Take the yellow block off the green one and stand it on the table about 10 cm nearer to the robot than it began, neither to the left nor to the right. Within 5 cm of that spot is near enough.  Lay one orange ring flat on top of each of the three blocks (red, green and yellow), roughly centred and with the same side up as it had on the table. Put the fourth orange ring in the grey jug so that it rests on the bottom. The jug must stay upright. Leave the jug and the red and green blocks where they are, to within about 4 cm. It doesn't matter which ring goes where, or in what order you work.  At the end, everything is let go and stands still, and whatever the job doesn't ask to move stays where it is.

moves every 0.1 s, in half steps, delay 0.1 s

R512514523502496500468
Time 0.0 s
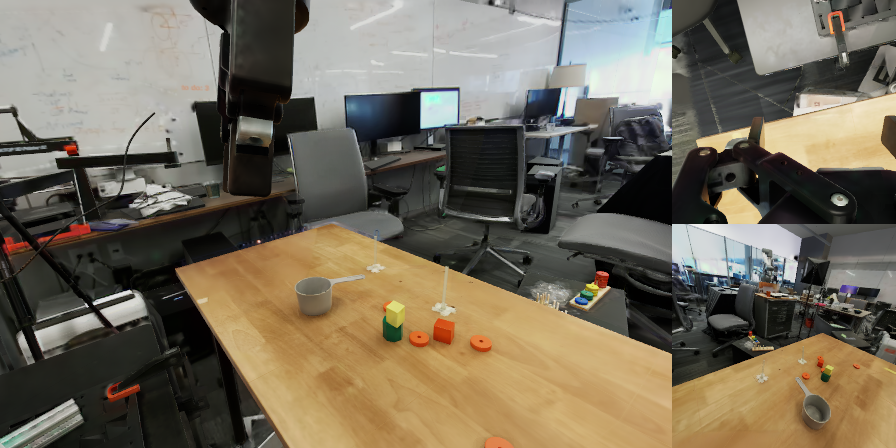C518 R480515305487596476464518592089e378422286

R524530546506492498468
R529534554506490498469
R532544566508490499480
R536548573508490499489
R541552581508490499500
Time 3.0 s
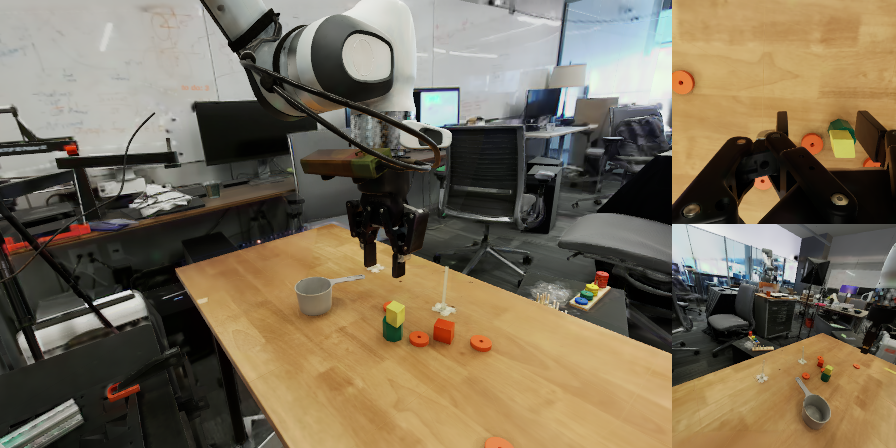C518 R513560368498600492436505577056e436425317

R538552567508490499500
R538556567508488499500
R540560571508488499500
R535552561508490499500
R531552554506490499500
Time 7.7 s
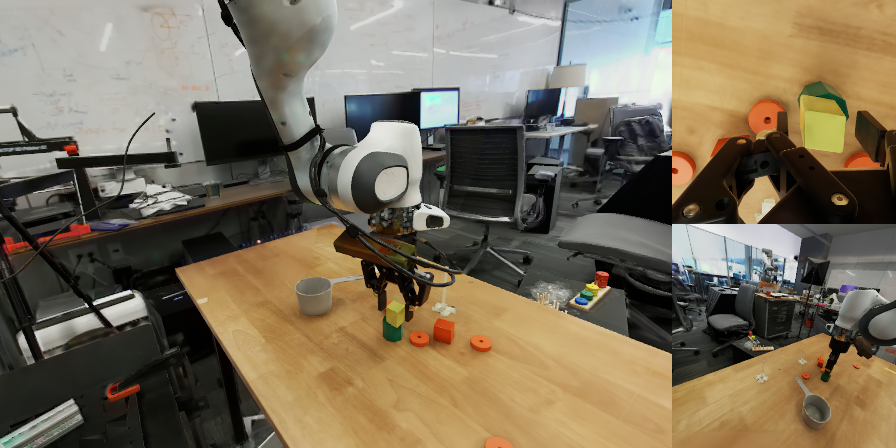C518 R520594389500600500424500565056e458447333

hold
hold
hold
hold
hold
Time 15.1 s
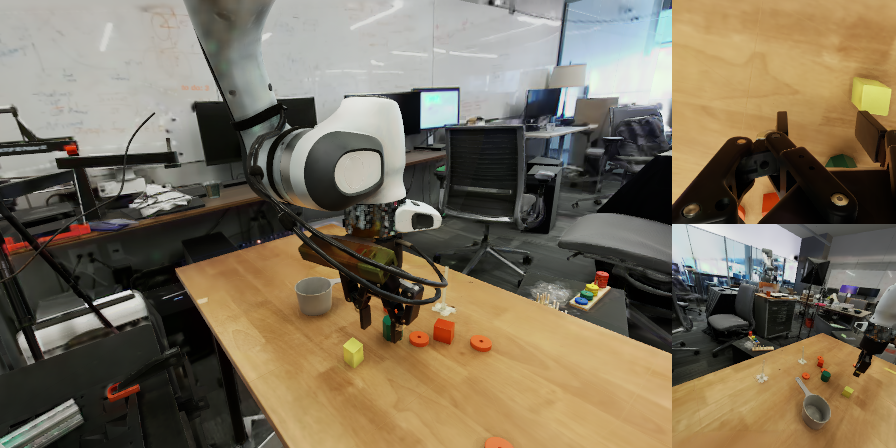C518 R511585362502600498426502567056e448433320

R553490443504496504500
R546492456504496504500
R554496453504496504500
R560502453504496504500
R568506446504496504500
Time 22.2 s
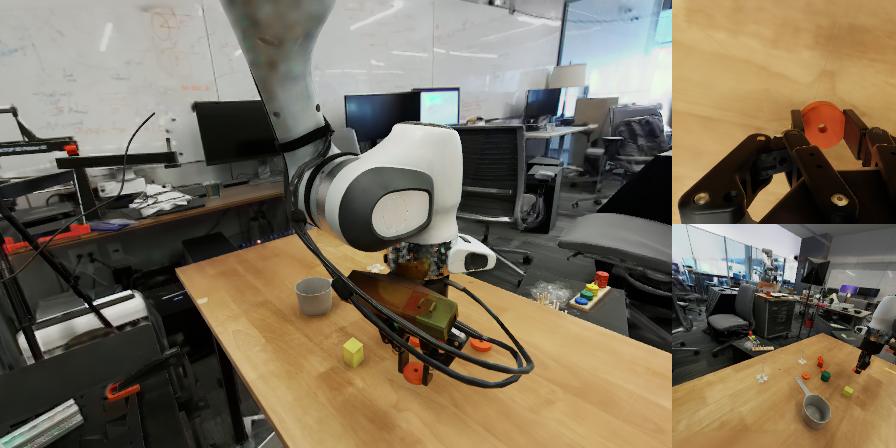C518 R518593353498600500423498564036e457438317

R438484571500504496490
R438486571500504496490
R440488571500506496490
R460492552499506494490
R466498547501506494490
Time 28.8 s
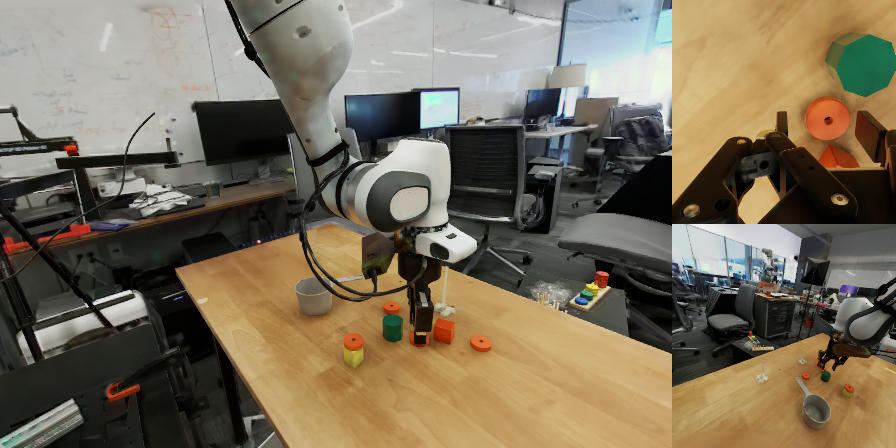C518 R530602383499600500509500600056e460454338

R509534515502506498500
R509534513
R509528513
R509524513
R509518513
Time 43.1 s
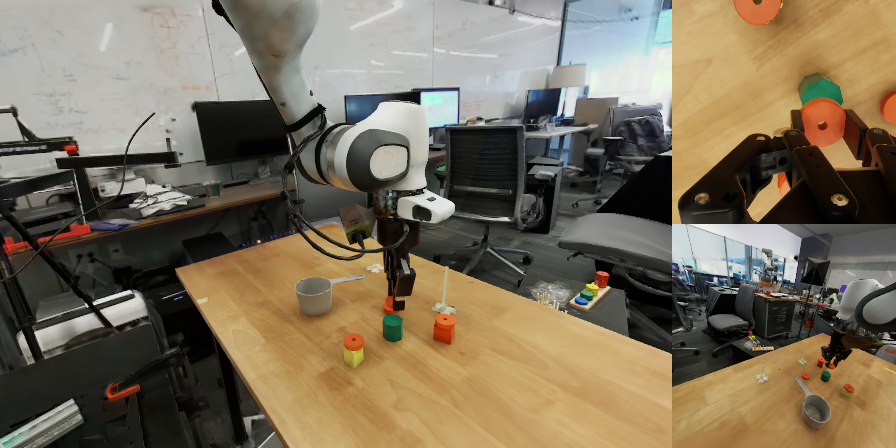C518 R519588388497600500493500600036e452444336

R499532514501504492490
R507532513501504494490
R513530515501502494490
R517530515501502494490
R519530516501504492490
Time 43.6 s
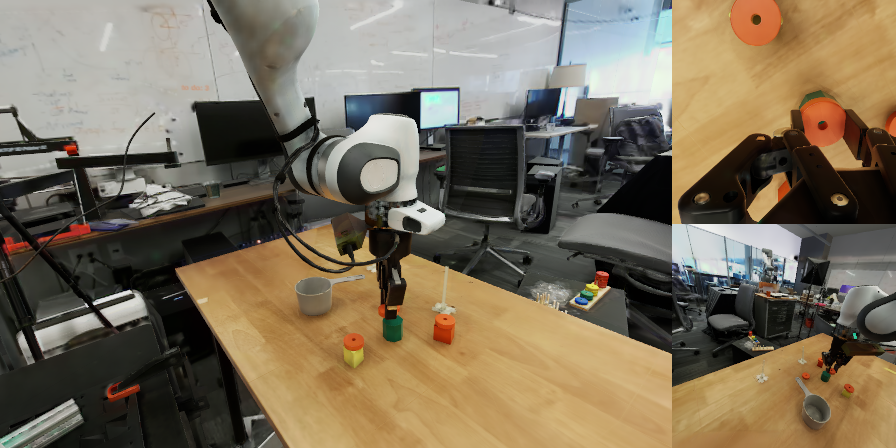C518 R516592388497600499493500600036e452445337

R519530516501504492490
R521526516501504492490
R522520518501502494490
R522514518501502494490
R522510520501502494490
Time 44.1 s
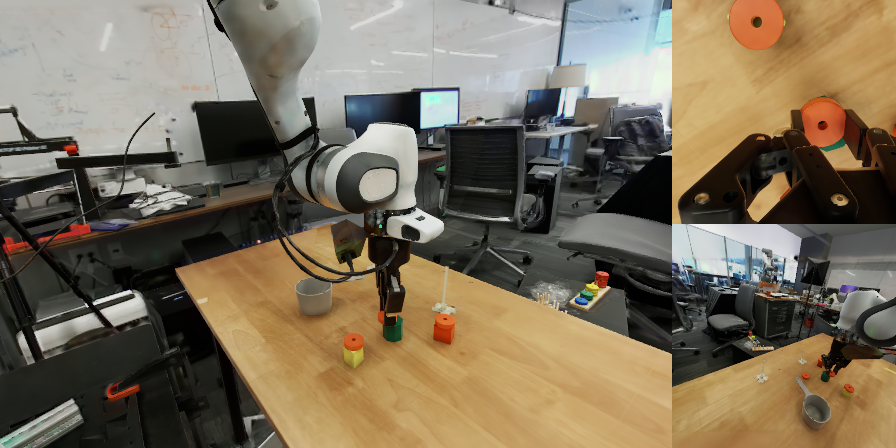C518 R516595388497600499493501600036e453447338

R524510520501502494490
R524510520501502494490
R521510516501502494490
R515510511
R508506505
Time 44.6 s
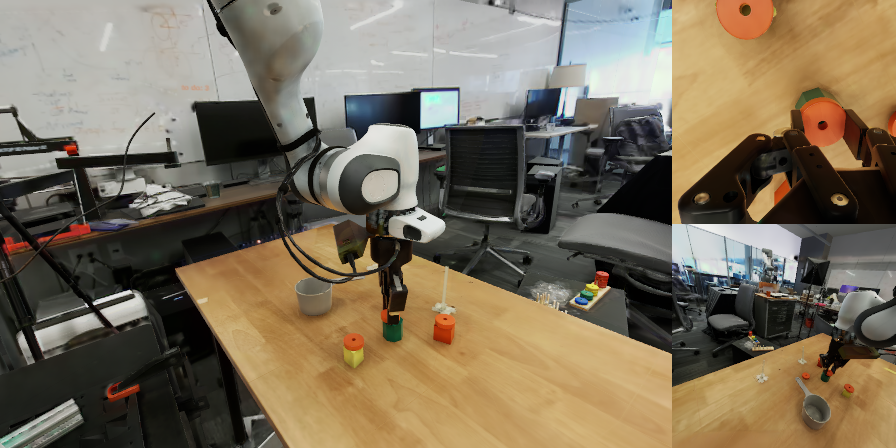C518 R519596390499600500494500600036e454448339

R504502502
hold
hold
R498496498
R498498498
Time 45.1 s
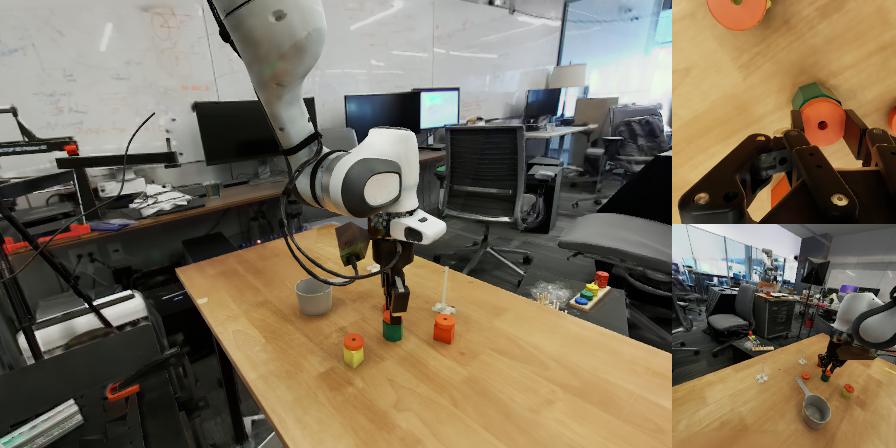C518 R519597391500600500494500600036e454449339

R496498498
R498498498
R498498498
R498498496
R498498496
R498498496
R498498496
R498498496
R498498496
R498498496
R498498496
R498498496
R498496498500500500520
R498496498500500500520
R500474502500500500520
R501454508500500500514
R503446536498494500505
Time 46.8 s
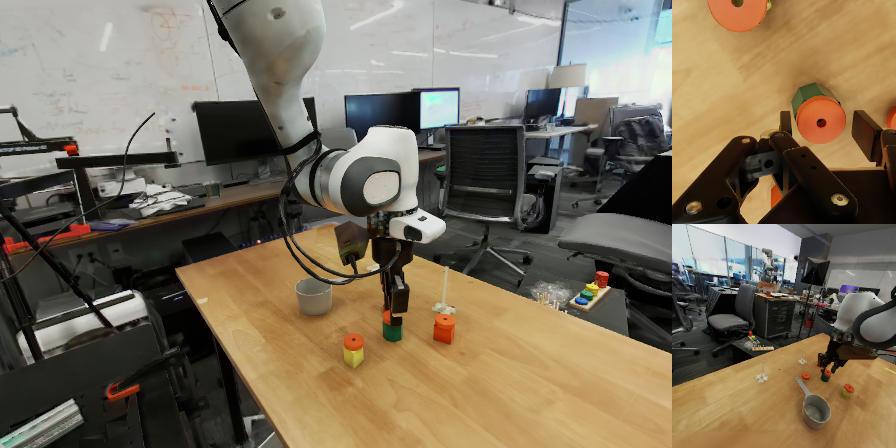C518 R520595391500600501494499600056e453448339

R503448560498490502500
R504460566498488502500
R507492578498488502500
R511522583498486502500
R516546591496486502500
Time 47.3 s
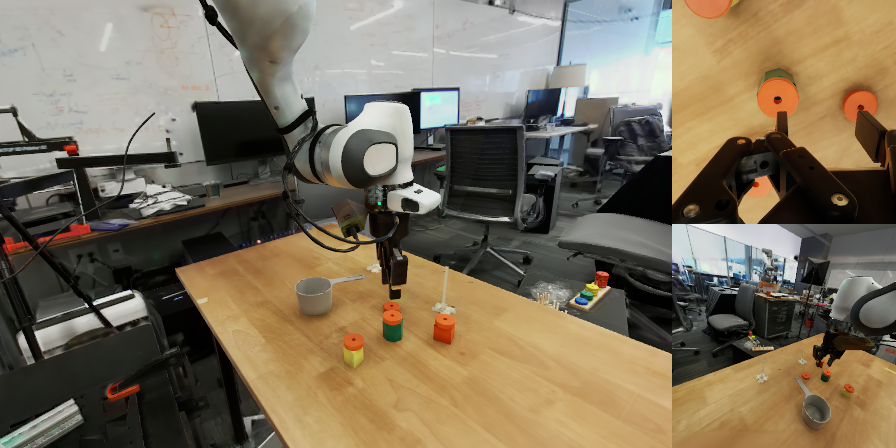C518 R519586401501600501487499599056e451447340

R516550573496490504500
R517566559498490504500
R518570543498490504500
R517570535498490502500
R517566533498490502500
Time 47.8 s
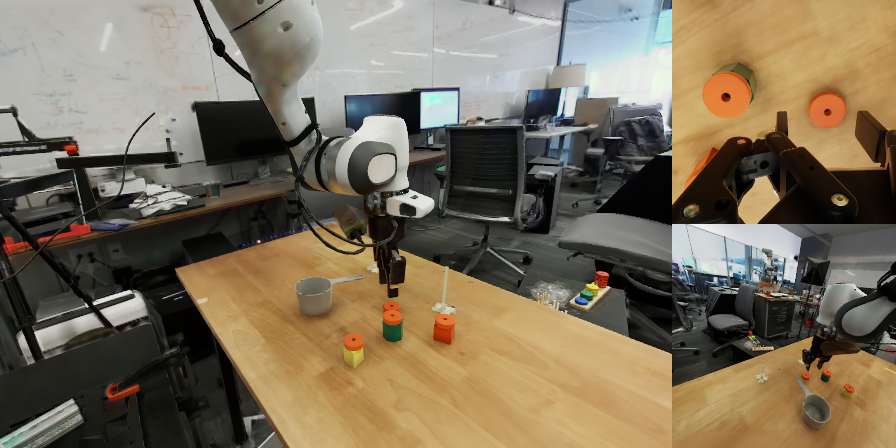C518 R520594410501600500482500598056e454454346

R515558531500490502500
R512546529502490502500
R512540525502492502500
R512536521502492502500
R512536519502494502500
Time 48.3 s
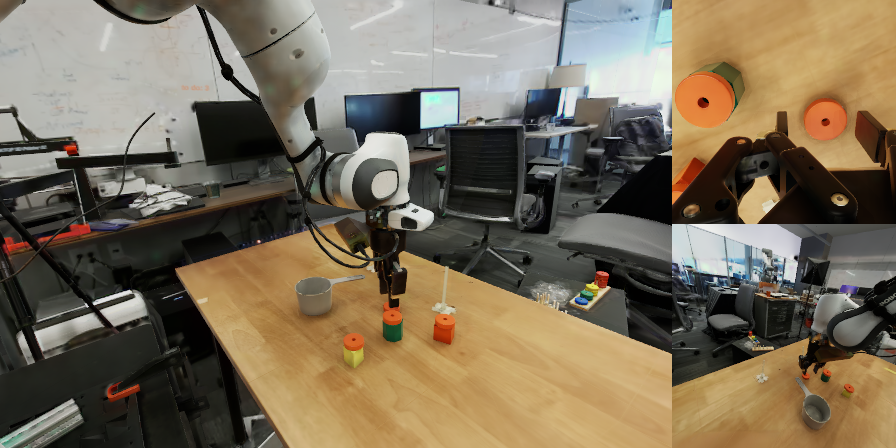C518 R521600411500600499480501598056e456460348

R509538517502494502500
R509538517502494502500
R509536517502494500500
R509530517504494500500
R509526517504494500500
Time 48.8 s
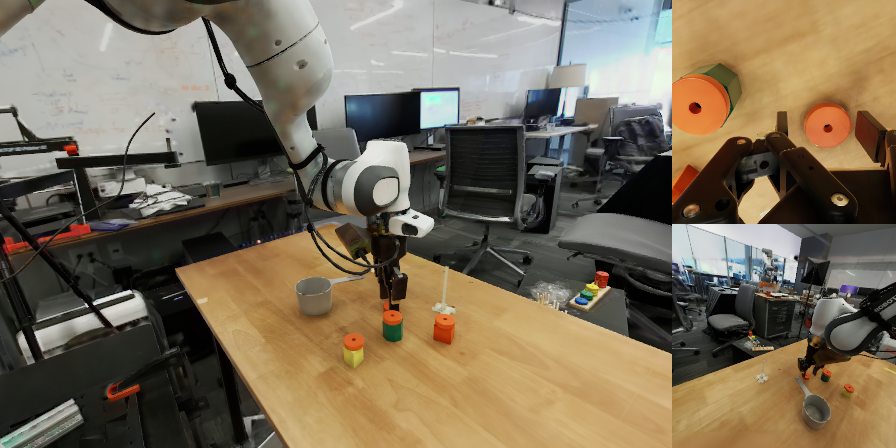C518 R521604411500600499479501598056e457462349

R509520517504494500500
R509518517
R509518515
R509518515
R507518513
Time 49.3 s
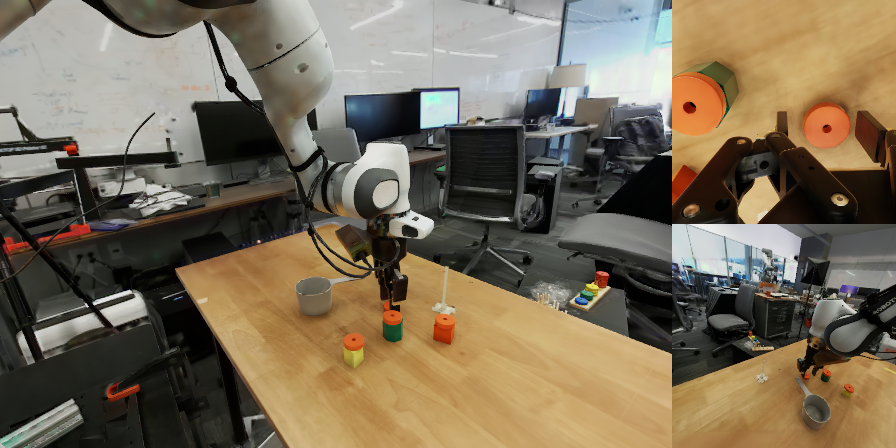C518 R521605412501600499478501598056e457463349

R507514509
R504508506
R504502502
hold
R500496498
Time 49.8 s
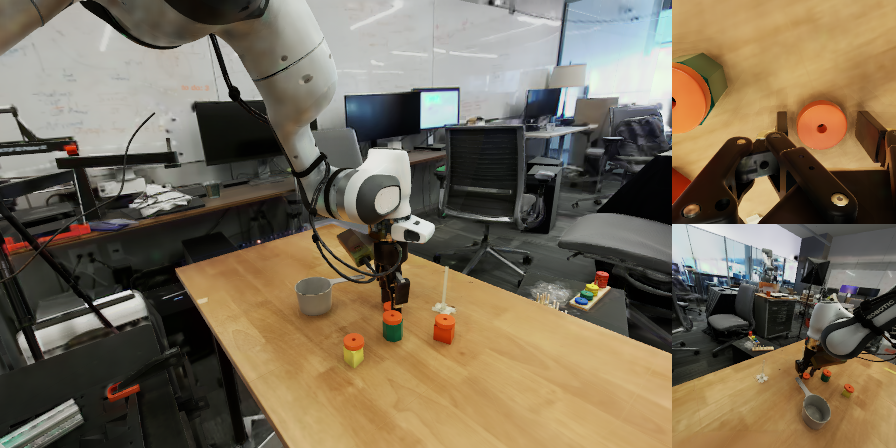C518 R522607414501600500476500597056e458466350

R498496498
R496496498
R494496499
R494496499
R496496498
R496496496
R496496496
R496496496
R496496496
R496496496
R496496496
R496498496
R496498496
R498500496
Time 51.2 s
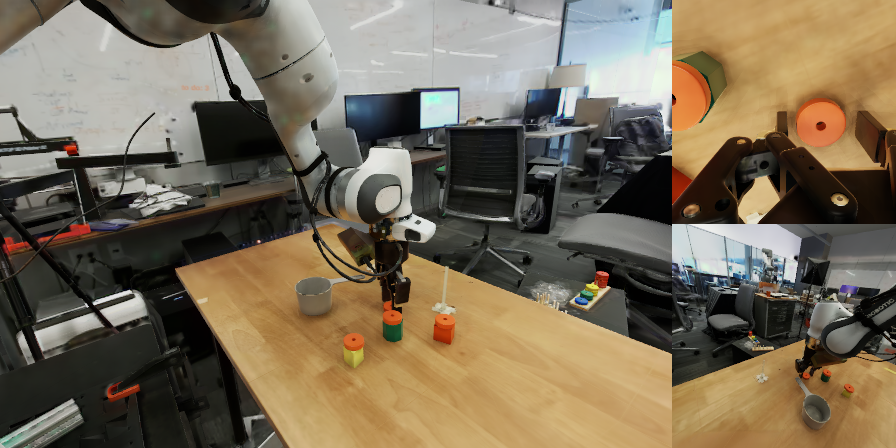C518 R522606414500600501477500597056e458465350

hold
hold
hold
R500500500498500500460
R502498500498500500460
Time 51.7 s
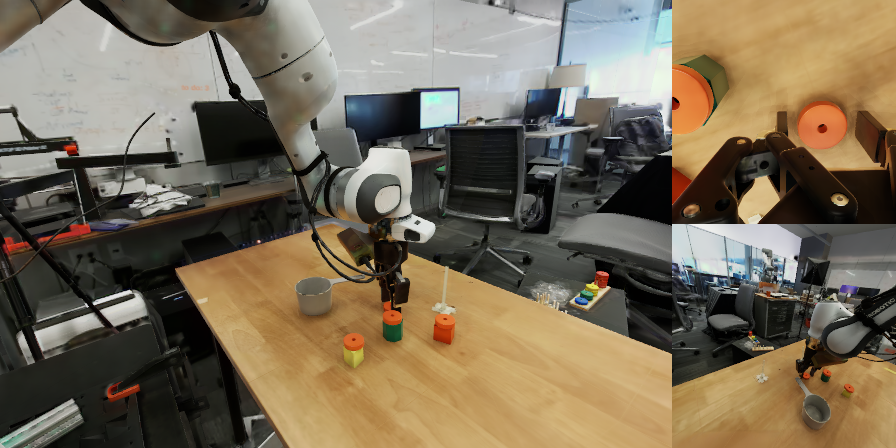C518 R522606413500600500477500597054e458465349

R502498500498500500460
R500498500498500500460
R500476500498500500464
R500454502498500500465
R484420503500500500465
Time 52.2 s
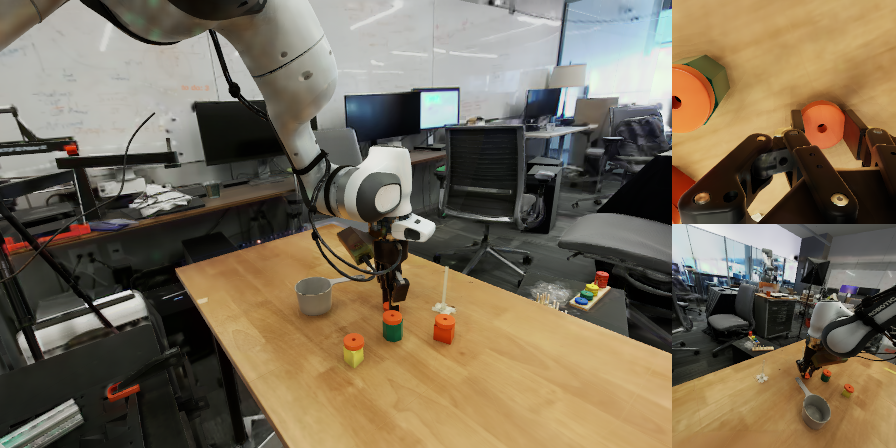C518 R522605414500600500477500597036e457463349

R468396505
R430388504
R396390507
R378416506
R376444504
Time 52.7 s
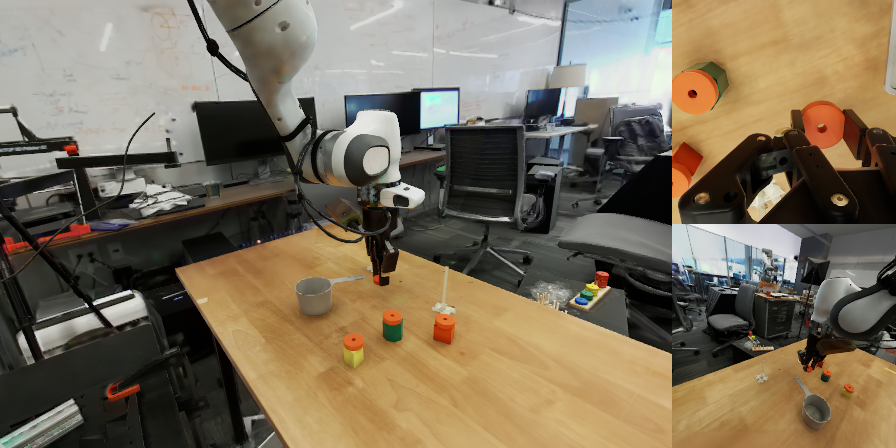C518 R512586417500600501475499597036e450451346

R384464500
R417482497
R424496500
R426506506502506498490
R417514513504506496490
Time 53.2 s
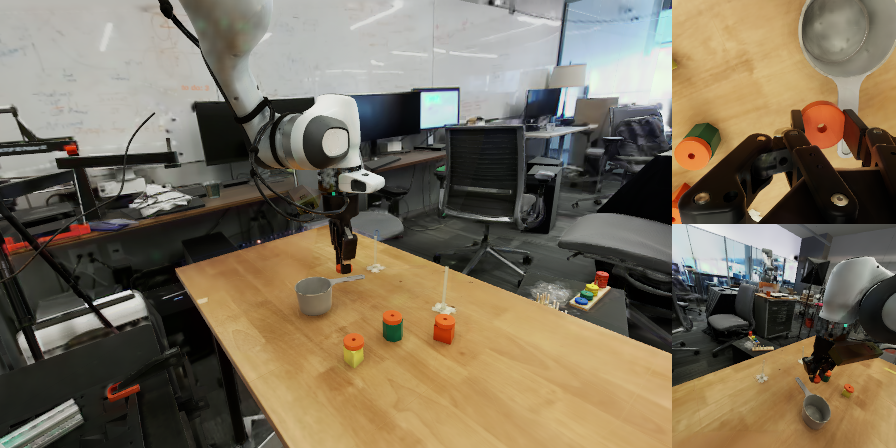C518 R494582417498600498475501597036e441442345

R433512514504504496490
R437528515504504496490
R449540512504502496490
R455548514504504496490
R469544515504502496490
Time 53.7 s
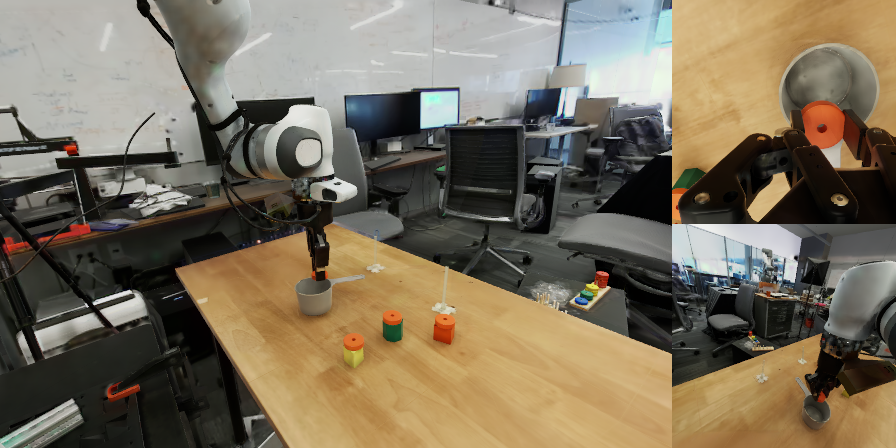C518 R480587418498600498476501597036e437442346

R485548515504502496490
R499548516506502496490
R505548516506502496490
R507544515504502496490
R507538515504502496490
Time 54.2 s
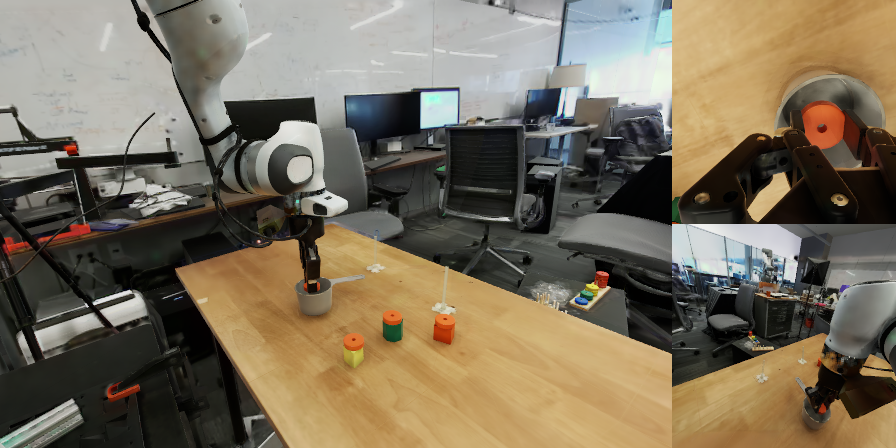C518 R477594417498600498476501597036e437444349

R510534519504502496490
R512532521504502496490
R512532521504502496490
R514532523503502494490
R514528523503502494490
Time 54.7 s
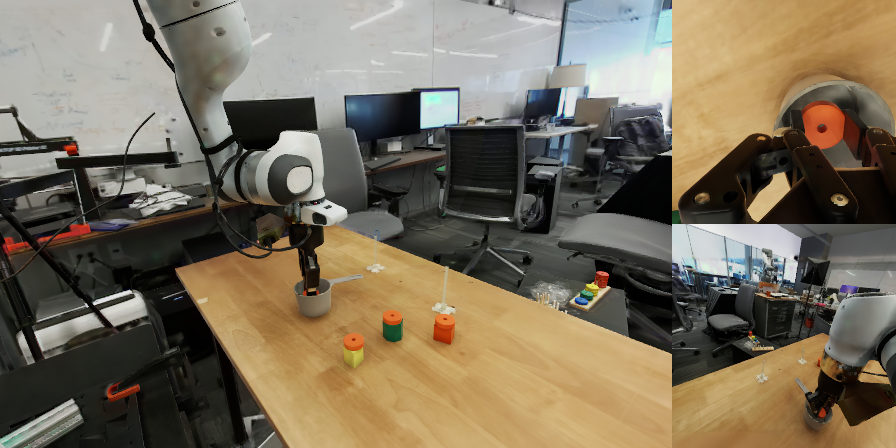C518 R477598417498600498476501597036e438446351

R514524523503502494490
R514518525503502494490
R514516525504502496490
R514514525504502496490
R514514523504502496490
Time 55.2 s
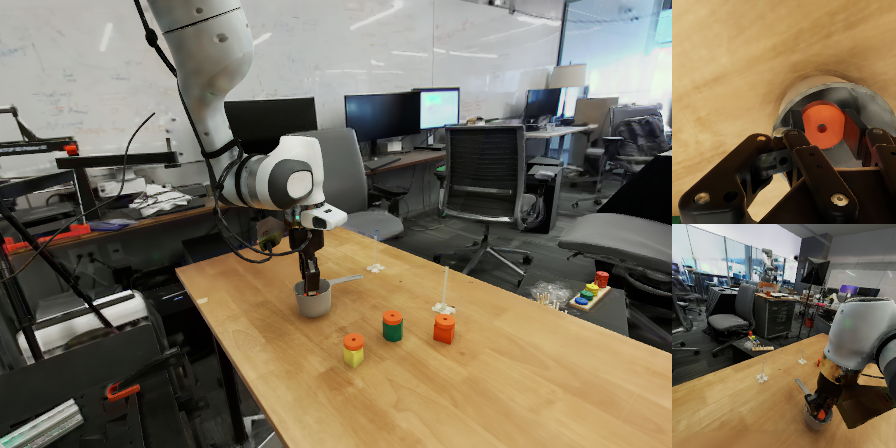C518 R477599417498600498476501597036e439448351

R512512519
R507510513
R503506508
R500502504
hold
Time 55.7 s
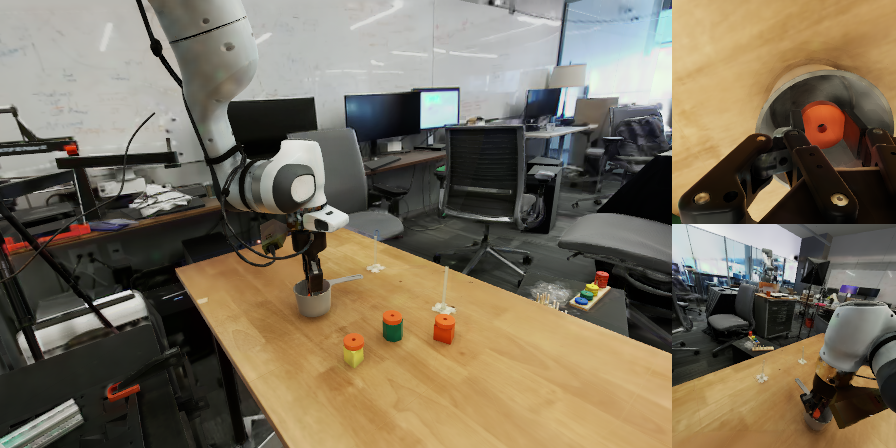C518 R479601420500600500477500597036e440450353

R498496498
R498496498
R498496496
R500496496
R500496496
R500496496
R500496496
R500496496
R498496496
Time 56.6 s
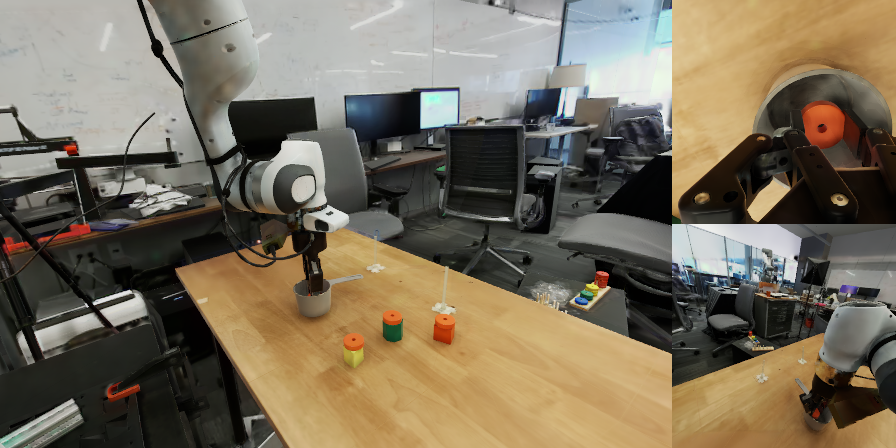C518 R479601420500600500477500597036e440450353

R498496498
R498496498
R498496496
R498498496
R498498496
R498500496
R498500496
hold
R500500498500500500514
R500498500500500500508
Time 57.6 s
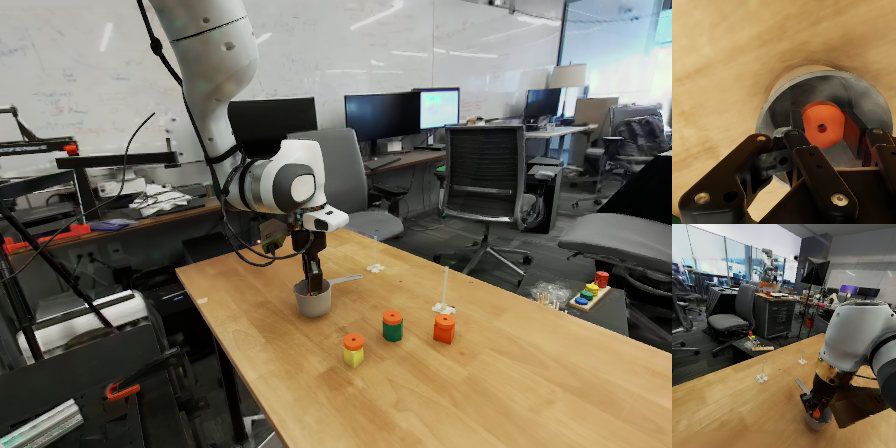C518 R478601420499600500477500597036e440449352

R500498500500500500508
hold
R500482500
R500466500
R500436500
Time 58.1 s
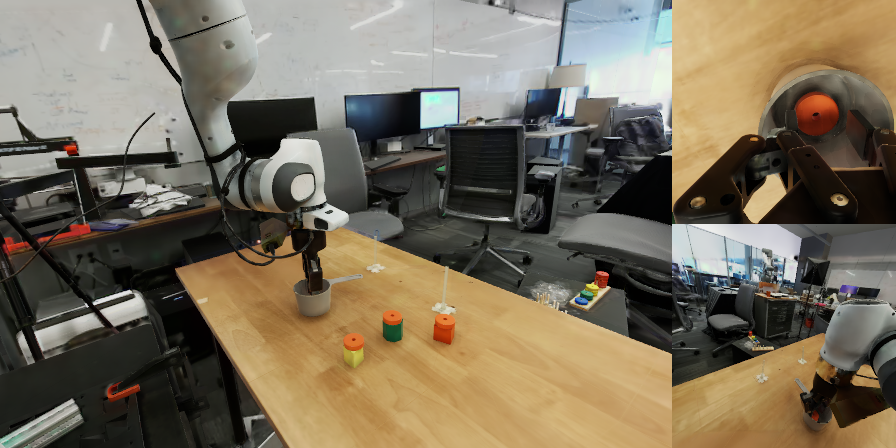C518 R479599420500600500477500597043e439447351

R498412496
R498382496
R495360492
R493392493
R491434491
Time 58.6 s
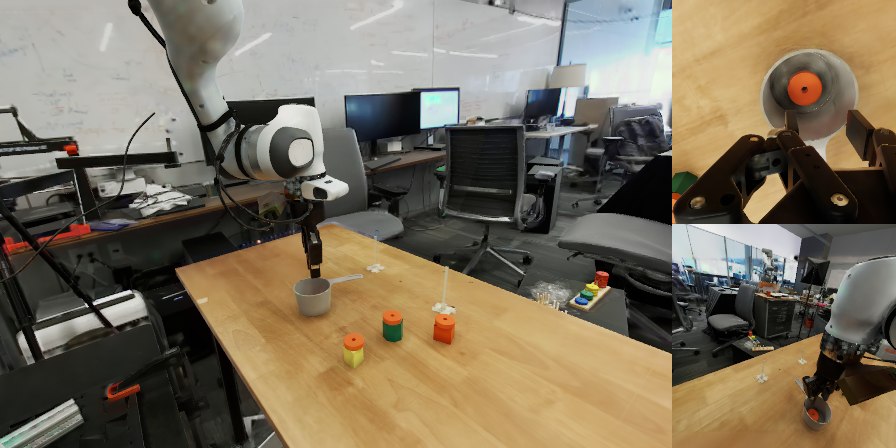C518 R480580421501600500477500597043e435440345

R491476489
R491502491
R496510494
R498508500
R500504504
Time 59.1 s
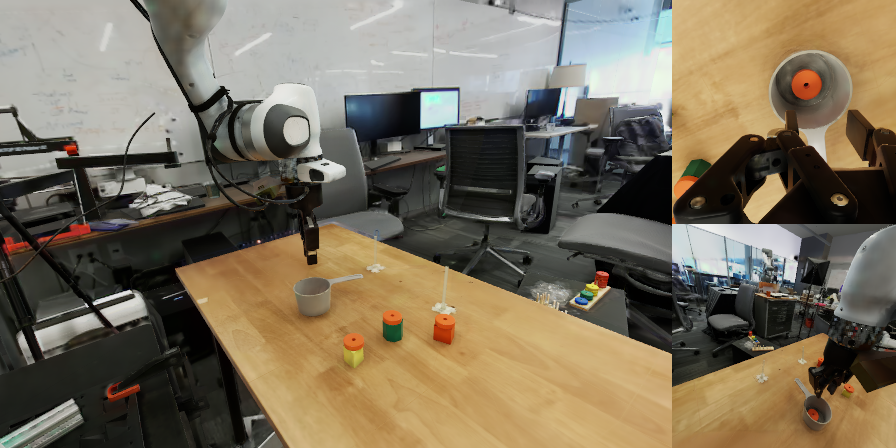C518 R479576419500600500477500597043e433435341

R501504506
R501504506
R501504506
R501502506
R501502506
R502500506
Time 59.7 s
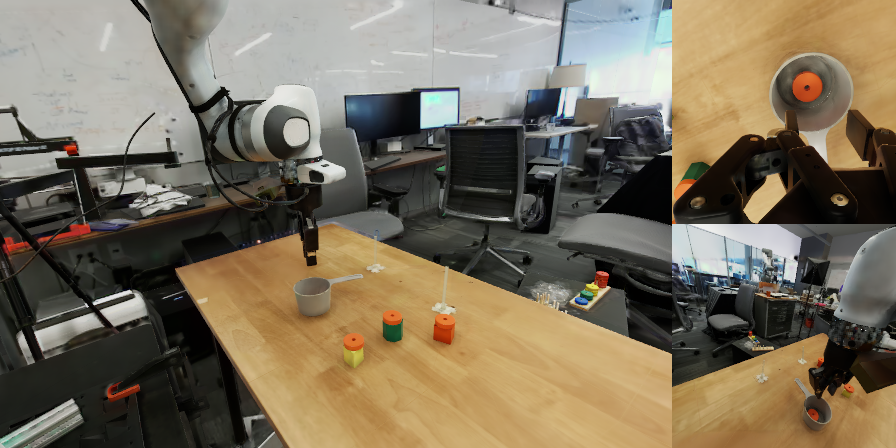C518 R478577419500600500478500597043e433436341

R502500506
R502500504
hold
hold
hold
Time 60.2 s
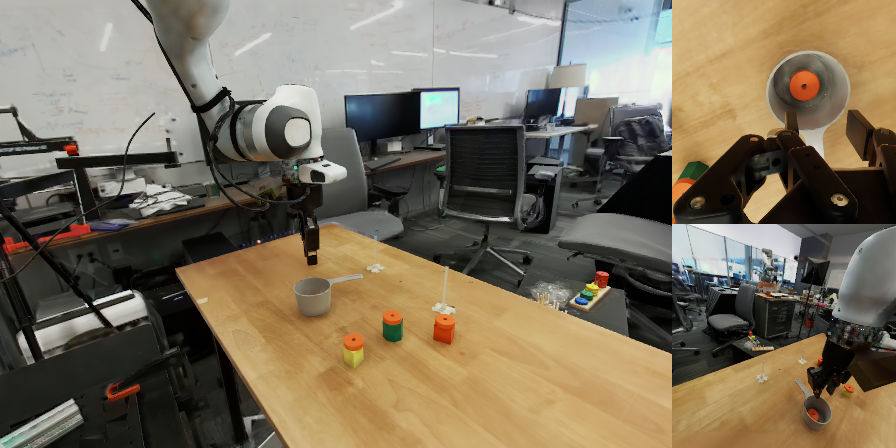C518 R479577420499600500477500597043e433436342

hold
hold
hold
hold
hold
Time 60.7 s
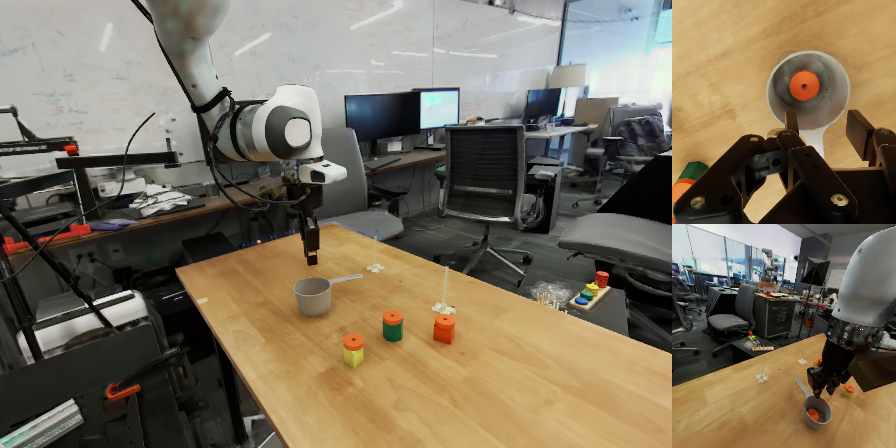C518 R479577420499600500477500597043e433436342

hold
hold
hold
hold
hold
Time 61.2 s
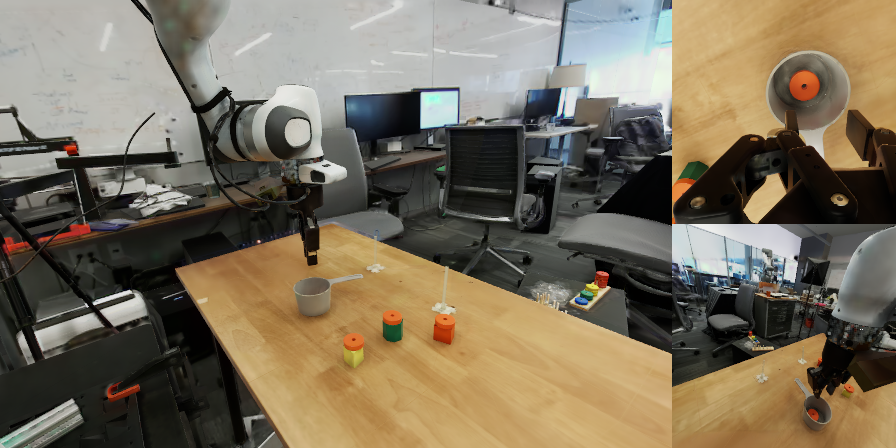C518 R479577420499600500477500597043e433436342

hold
hold
hold
hold
hold
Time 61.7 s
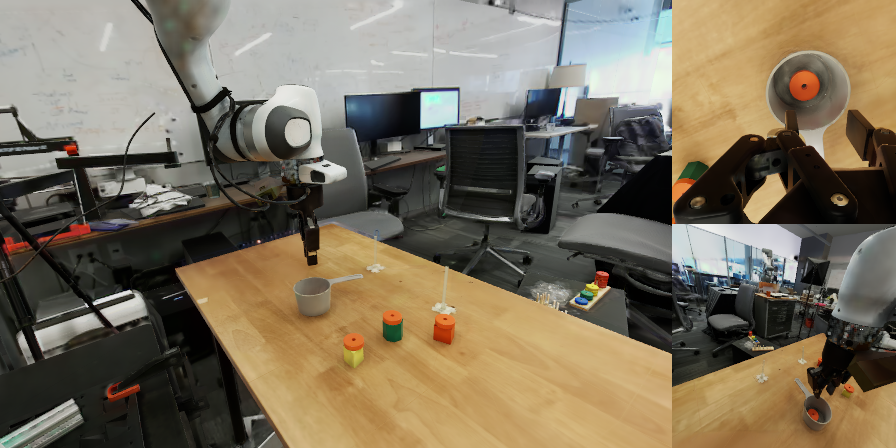C518 R479577420499600500477500597043e433436342

done
